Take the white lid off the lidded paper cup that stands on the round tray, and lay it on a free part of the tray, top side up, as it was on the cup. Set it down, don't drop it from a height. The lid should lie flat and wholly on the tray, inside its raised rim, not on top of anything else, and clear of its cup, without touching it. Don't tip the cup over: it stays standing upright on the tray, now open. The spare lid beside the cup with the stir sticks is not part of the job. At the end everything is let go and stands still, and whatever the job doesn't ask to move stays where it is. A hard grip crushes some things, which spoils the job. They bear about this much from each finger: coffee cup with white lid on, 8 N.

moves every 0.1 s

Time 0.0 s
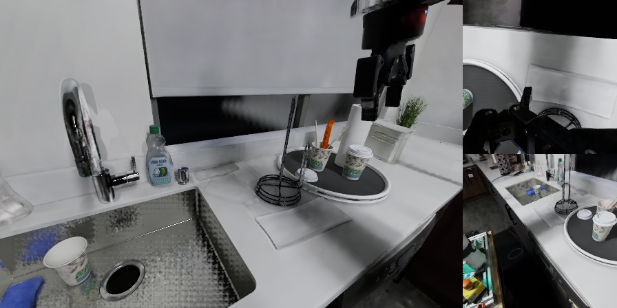C525 R571521338526597499418521446088e634447250

R506503508500502501500
R512505516501505501500
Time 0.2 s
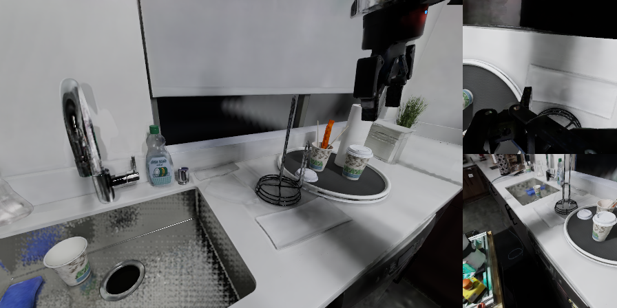C525 R572521338526597498418521447088e634447250

R523511532501509503500
R532515545502513504500
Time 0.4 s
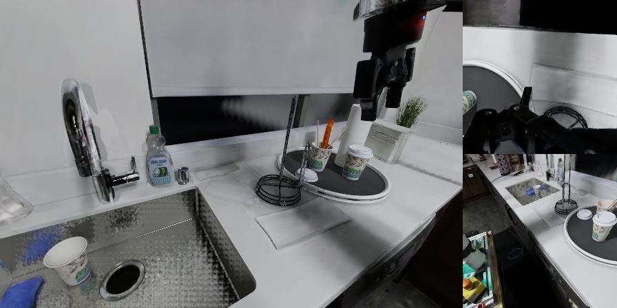C525 R575522342524597498416520450088e634447251

R541520557502516505500
R546523563502519505500
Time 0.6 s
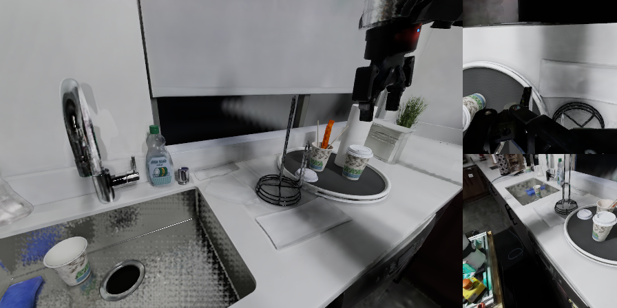C525 R582525351521598497411518457088e634447254

R547524566503520505500
R546524567503520506500
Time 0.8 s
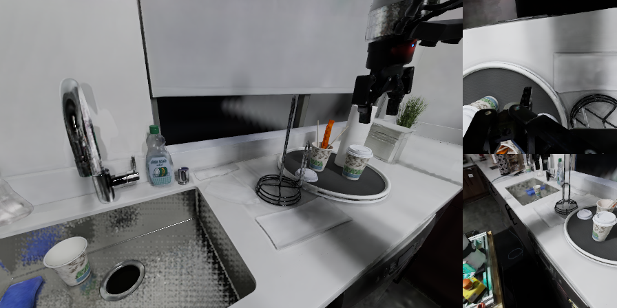C525 R590529360518598497407516466088e634447258

R544523568503520506500
R542522569503521506500
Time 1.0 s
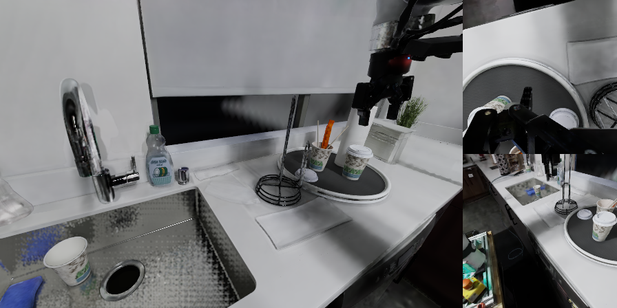C525 R598533370516599497404514476088e634448263

R541522570502521506500
R540524571502521507500
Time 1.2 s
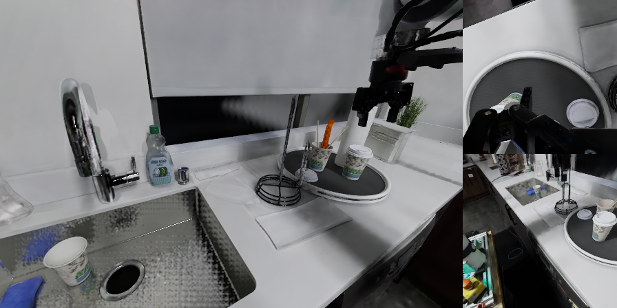C525 R606536379513599497402512486088e634449269

R539526571502521507500
R539528572502521507500
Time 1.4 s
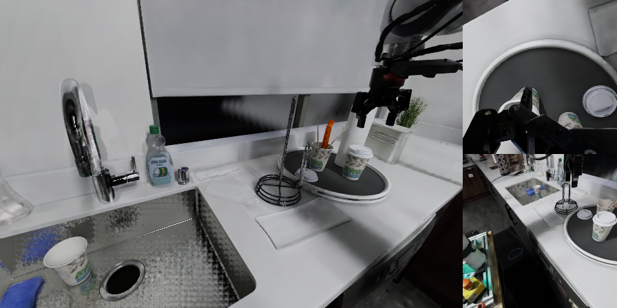C525 R613540389509600498401509496088e635451275

R538531572502521507500
R538533572502521507500
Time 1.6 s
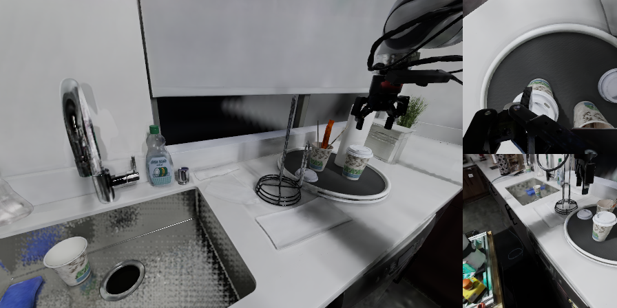C525 R620545398506600498400506506088e635454283

R531532563502519506500
R525529554502516506500
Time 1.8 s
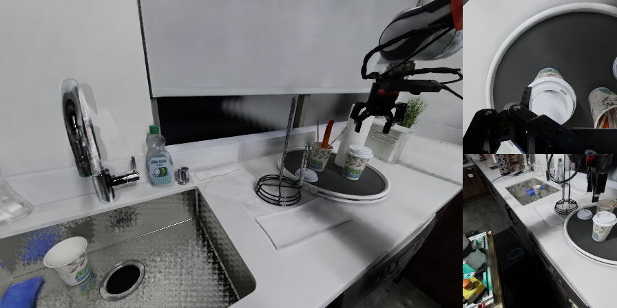C525 R626551406503600499401503515088e636458290

R515524541502511504500
R509519532501507503500
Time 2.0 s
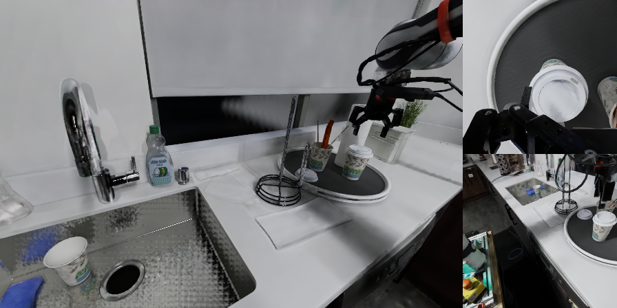C525 R629555411501600499402502520088e636461295

R504514524501505502500
R502510519501503501500
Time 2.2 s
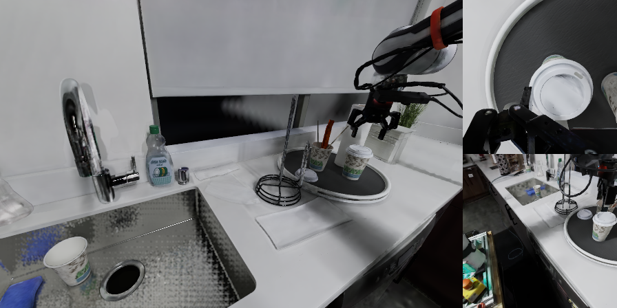C525 R630558414501600499402501521088e637463297

R501505514
R500502510
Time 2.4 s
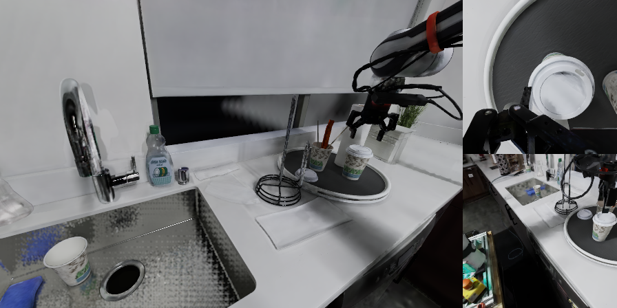C525 R630559415501600499402501521088e636464298

R500499508
R500498508
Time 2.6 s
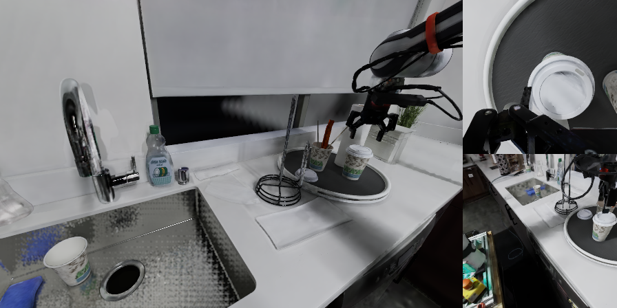C525 R630559415501600500402501521088e636464299

R500498507
R500498507
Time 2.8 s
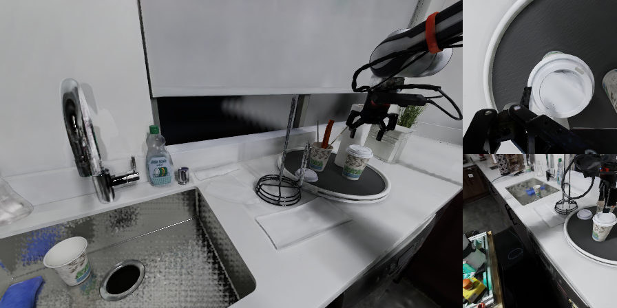C525 R630559415501600500402501522088e636464299

R500499506
R500500504
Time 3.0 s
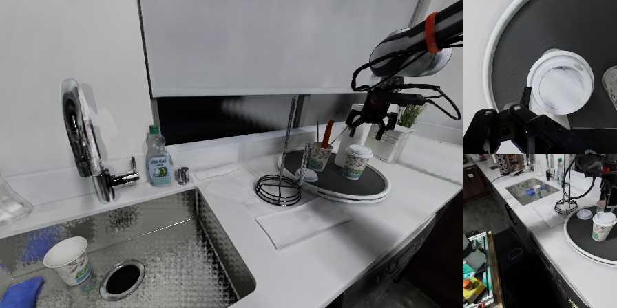C525 R630559416501600500403501523088e636464299

R500500502
hold
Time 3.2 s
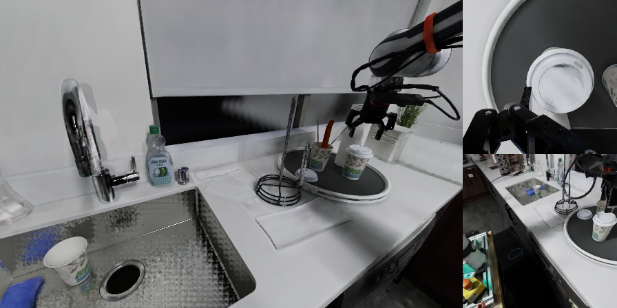C525 R630559417500600501403500523088e636465300

hold
hold
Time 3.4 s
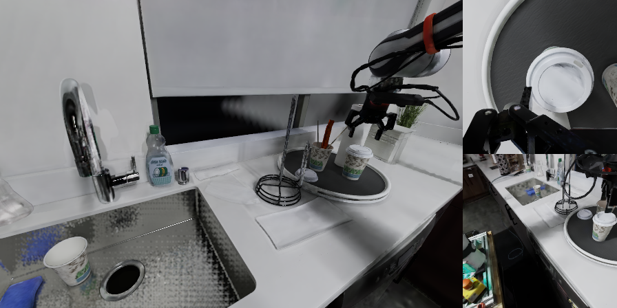C525 R630559417500600501403500523088e636465300

R500499498
R500499498
R500499498
R500499498
R500500498
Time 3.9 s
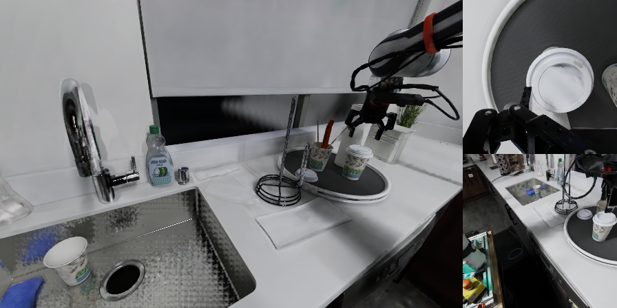C525 R630559417500600500403500523088e636465300

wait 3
R503507501
R506514504501500500500
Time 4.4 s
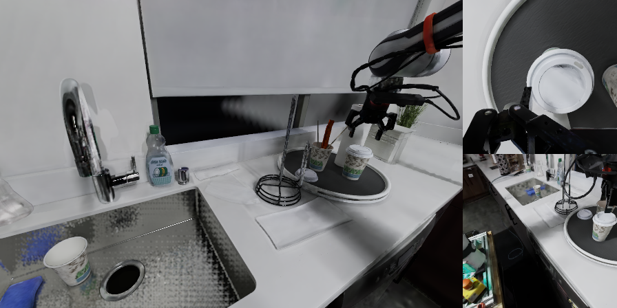C525 R630559417500600500403500523088e636465300

R506514504
R506518505
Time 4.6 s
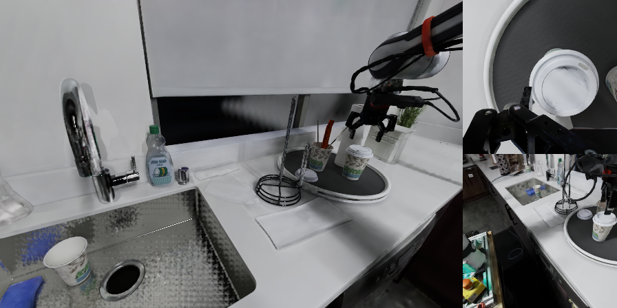C525 R631561417501600499403501524088e637466301

R505519506503500500500
R505519507504499500500
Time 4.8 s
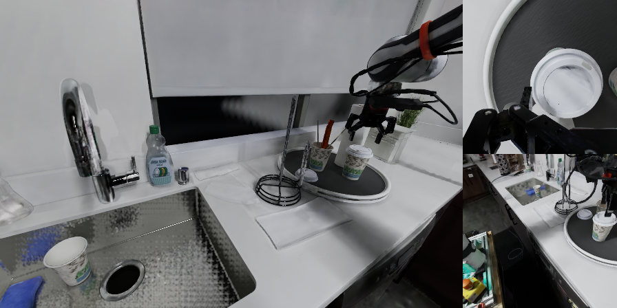C525 R632563417501600500403501524088e637466302

R504515505503499500500
R503513503
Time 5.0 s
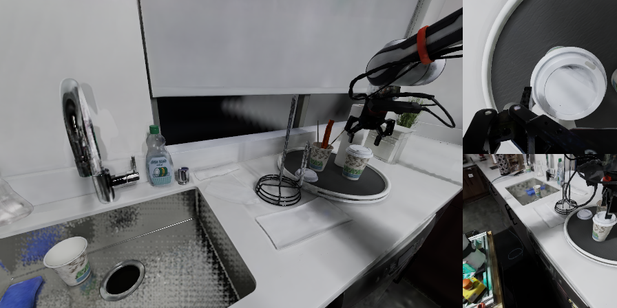C525 R632565418501600500403501524088e636467302

R502512502
R502512502503499500500
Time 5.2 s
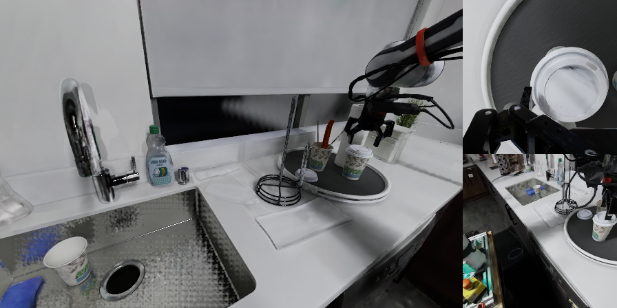C525 R632566418501600500403501524088e636467303

R502514502503499500500
R502514501
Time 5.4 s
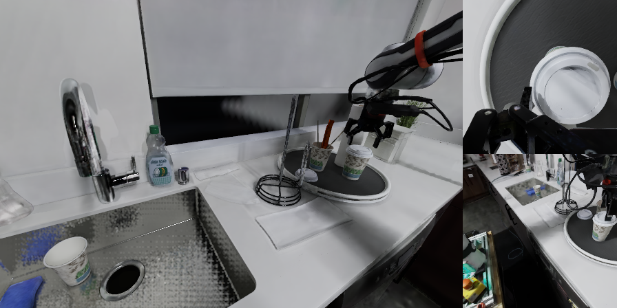C525 R632568418501600500403501524088e636467303

R502513501
R502509501
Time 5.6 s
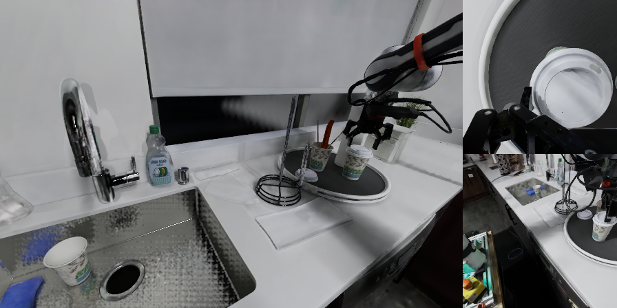C525 R632569418501600500403501524088e636468303

R502506501
R502504501
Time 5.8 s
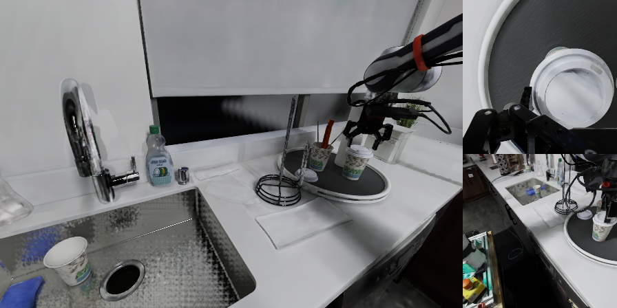C525 R632570418501600500403501524088e636468303

R502504501
R502504501
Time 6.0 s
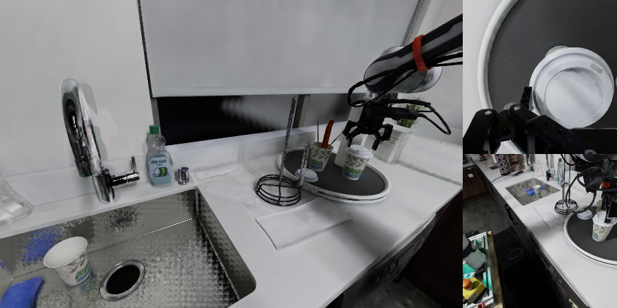C525 R632570419501600501403501524088e636468303

R502503500
R501502499
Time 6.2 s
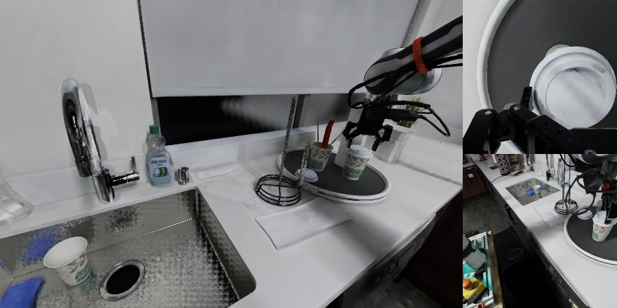C525 R633571419501600502403501524088e636468303

hold
R500498499
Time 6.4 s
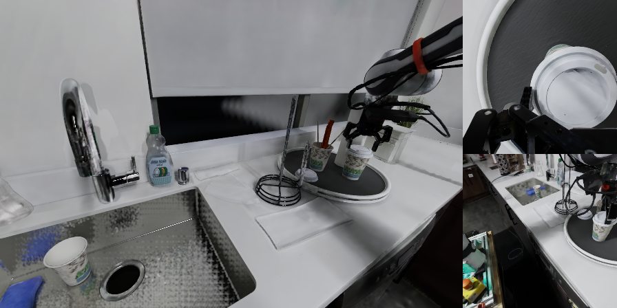C525 R633571419501600502403500524088e637468303

R500497498
R500497498
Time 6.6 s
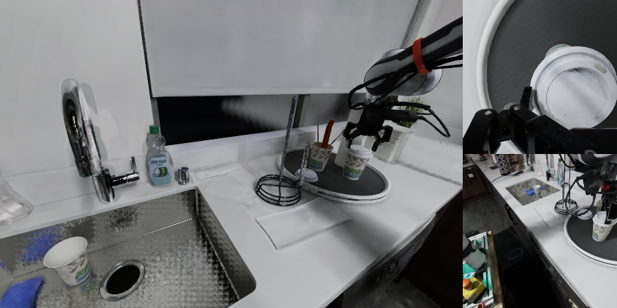C525 R633571419501600503403500524088e637468303

R500497498
R500498498
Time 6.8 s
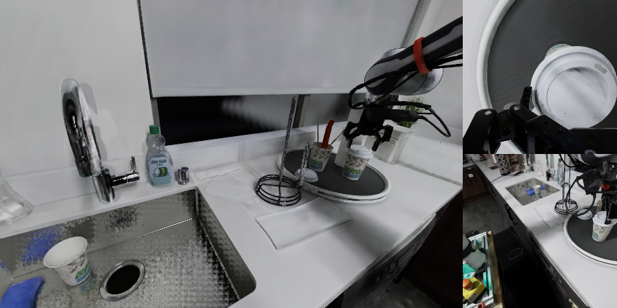C525 R633571419501600503403500524088e637467303

hold
hold
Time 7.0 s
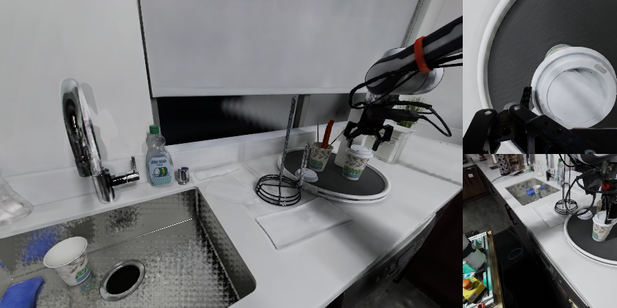C525 R633570419501600503403500523088e637467303

hold
hold
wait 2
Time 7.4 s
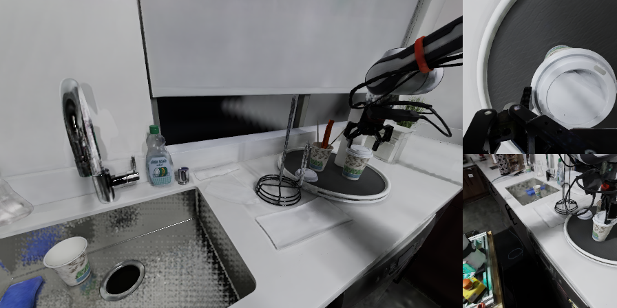C525 R633571418501600503403500523088e637467303

R500500501500500500476
R500500501500500500476
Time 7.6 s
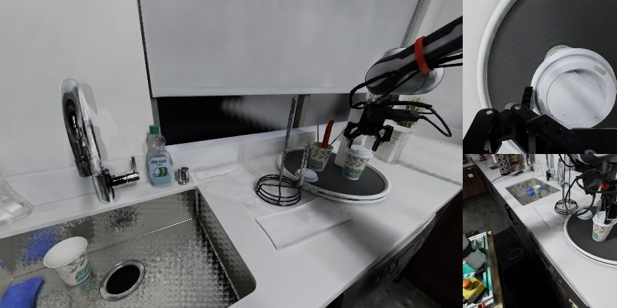C525 R633571418501600503403500523082e637467303

R500500501500500500478
R500500501500500500487
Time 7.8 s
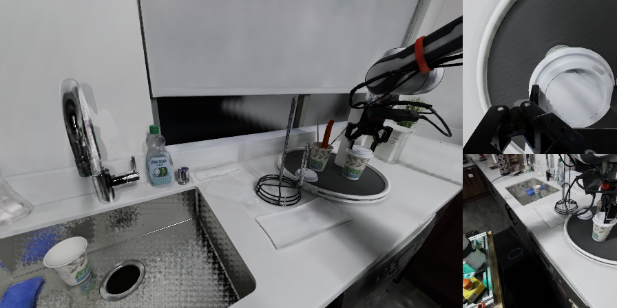C525 R633570418501600503403500523074e637467303

R500501500500500500491
R500501500500500500491
R500501500500500500491
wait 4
R500484500
R500467500
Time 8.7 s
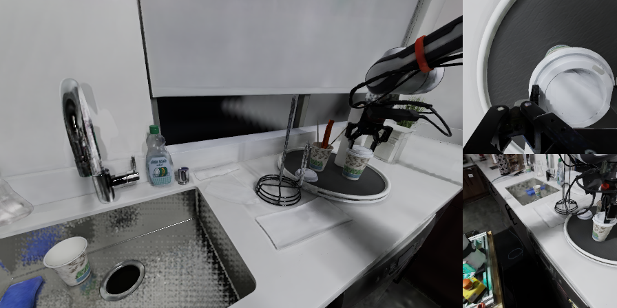C525 R633569419501600503403500523074e637467302

R500468500
R500473499
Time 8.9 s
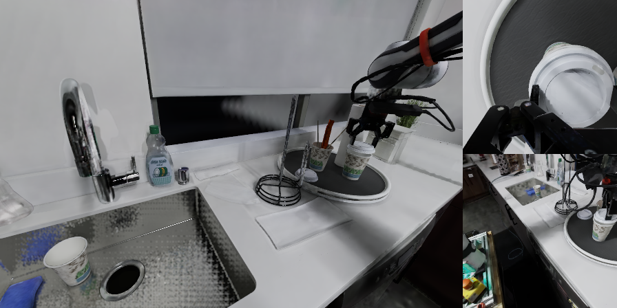C525 R633565419501600504403500523074e637466301

R500484499
R500493499
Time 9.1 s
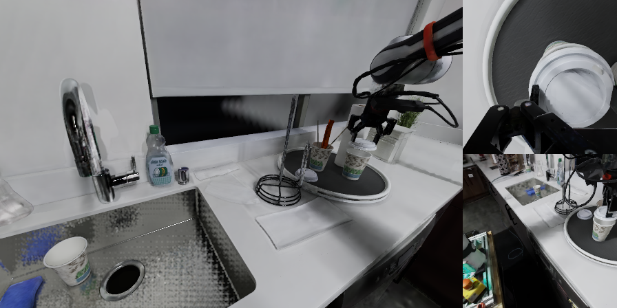C525 R633563419501600504403500523074e637465300

R500498500
hold
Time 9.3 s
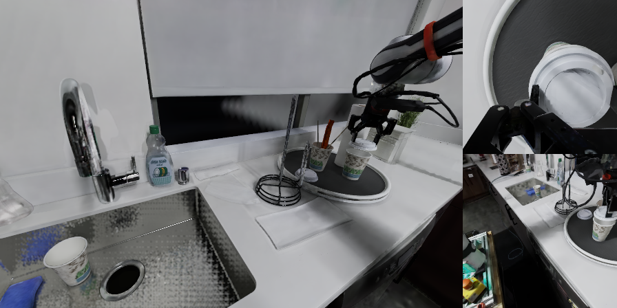C525 R633563418501600504403500523074e637465300

R500498501
R500498502
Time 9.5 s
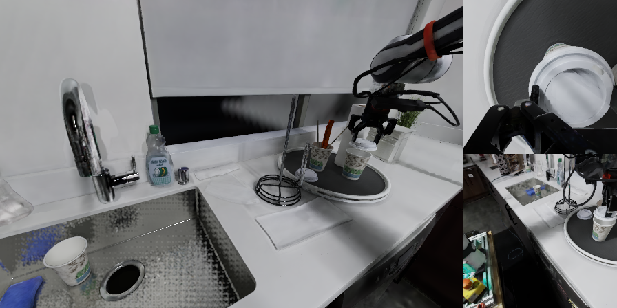C525 R633562418501600503403500523074e637465300

R500499503
R500500503
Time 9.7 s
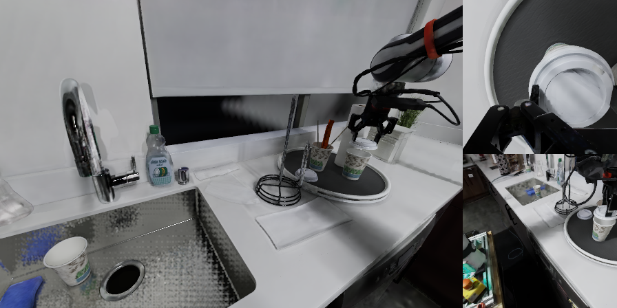C525 R633562418501600503403500523074e637465300

R500501503
R500502502
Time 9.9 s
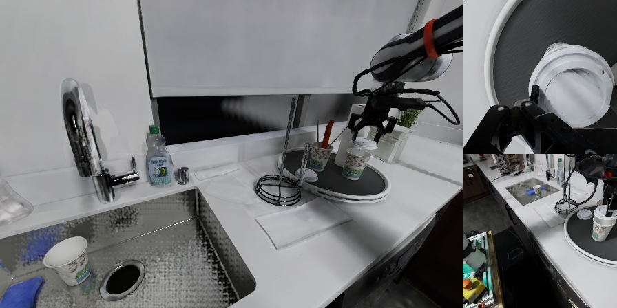C525 R633562418501600503403500523074e637465300

R500502502
hold
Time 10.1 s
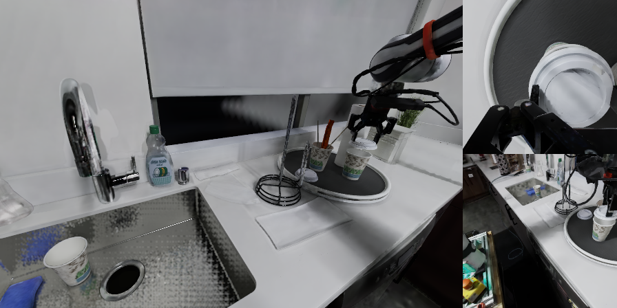C525 R633562418501600503403500523074e637465301

hold
hold
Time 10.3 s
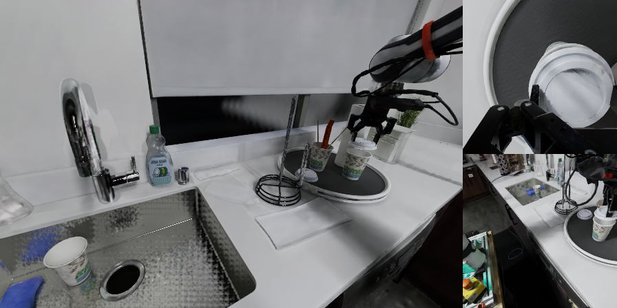C525 R633562419501600503403500523074e637466301

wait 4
R493500494
R487499489
R475499479
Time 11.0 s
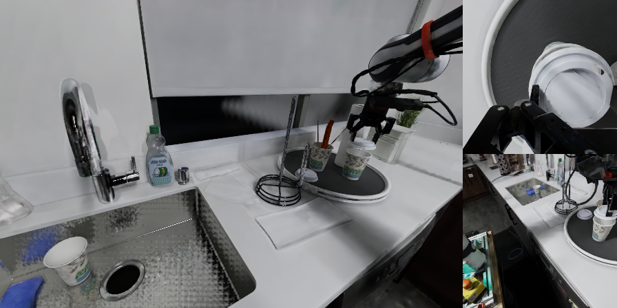C525 R631562419500600503403500522074e637465301

R466498469499501500490
R458497459
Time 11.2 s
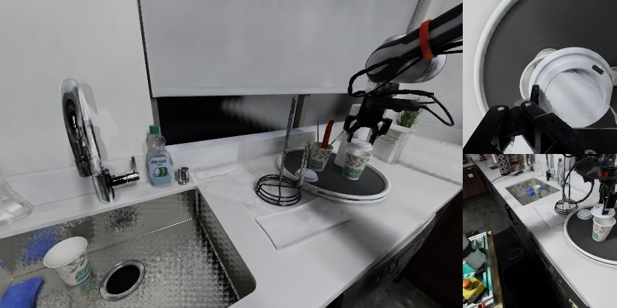C525 R626563416500600501402500521074e636465299

R454495453
R457504453500503499490
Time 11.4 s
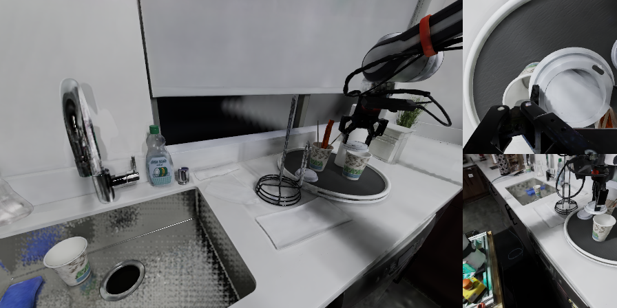C525 R619562411500600500402500521074e634463297

R462514456
R475532466501503500490
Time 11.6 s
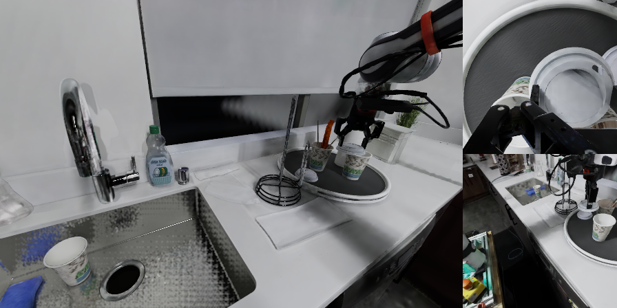C525 R612564405500600499402500521074e633461294

R487546475501503500490
R496556484501503500490
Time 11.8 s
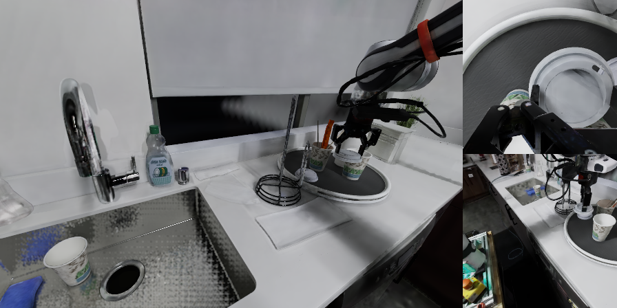C525 R610571402500600498402500520074e632461294

R500560490502503500490
R500559495502503500490
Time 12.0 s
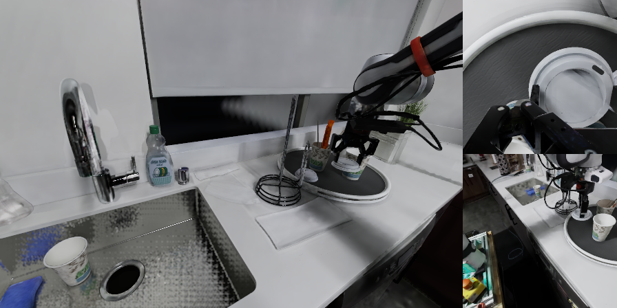C525 R610579401500600498402500520074e632462296

R500555497502503500490
R499544498502503500490
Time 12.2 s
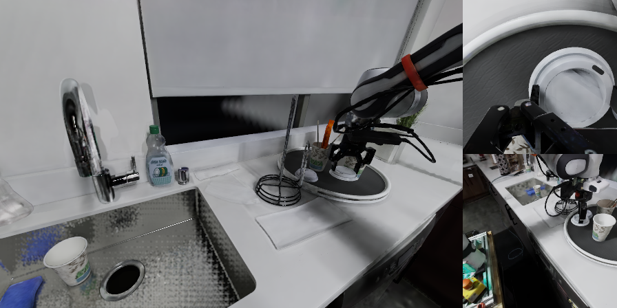C525 R610588400500600498402500520074e631465299

R499535499502503500490
R499524499502503500490
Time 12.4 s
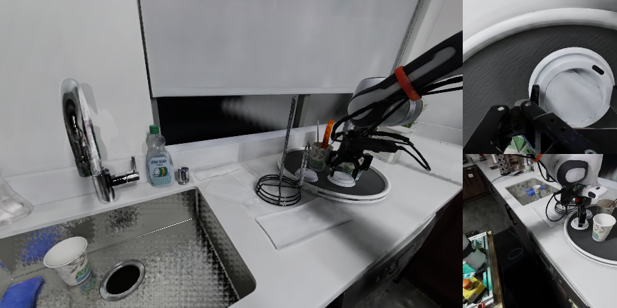C525 R610593400500600498402501520074e631467301

R499518499502503500490
R499512499502503500490
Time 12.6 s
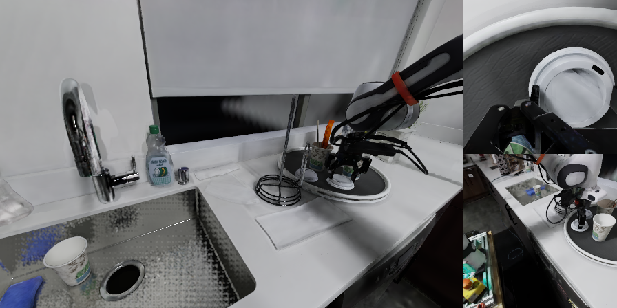C525 R610596400500600498402501520074e630468302

R499509499503503500490
R499507499503503500490
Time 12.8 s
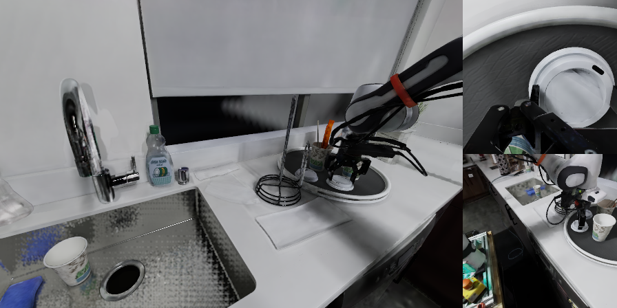C525 R610597401500600498402500520074e630468303

R499506499502503500490
R500505498502503500490
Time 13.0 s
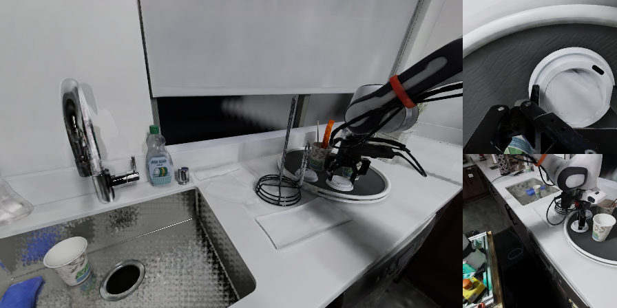C525 R610597401500600498402500520074e630468303

R499504498502503500490
R499503498502503500490
